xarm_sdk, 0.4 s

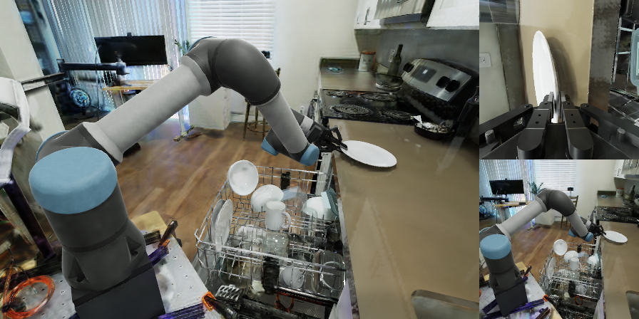R 837 3 31, 59 -68 -43, -26 35 -90, 7. Camera 32 -425 435, 51 71 -49, 81 -58 1
arm.set_servo_cartesian([837.5, 3.2, 30.7, -115.6, 1.7, -139.8])
arm.set_gripper_position(73)

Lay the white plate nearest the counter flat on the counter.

arm.set_servo_cartesian([837.6, 2.4, 29.4, -115.6, 1.6, -139.8])
arm.set_gripper_position(22)
